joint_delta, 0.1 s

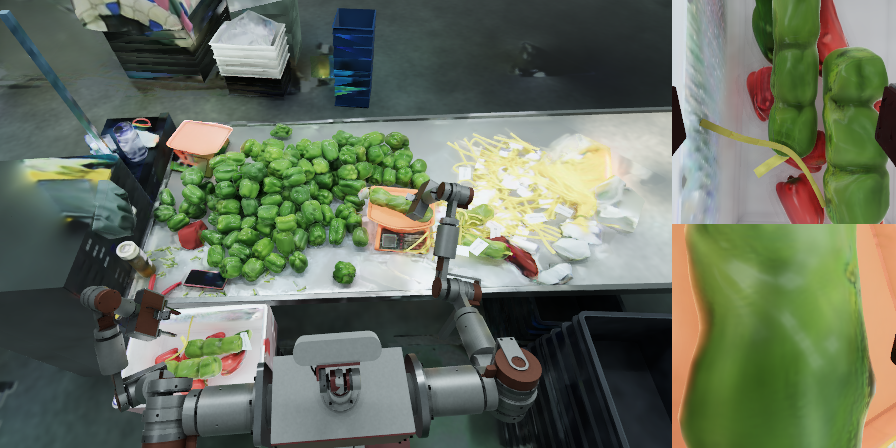R joints 157 -88 -73 -54 -1 92 -71, 757 -351 175, 48 15 -87, 77 -54 33, 84. L joints -101 -54 67 -116 -75 129 68, 335 572 138, 1 -44 -90, -100 0 -1, 72. Camera -134 -2 1368, 57 -2 -82, -7 -100 -3

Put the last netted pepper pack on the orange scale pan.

R509497496492494518504501 L500500500500500500500499
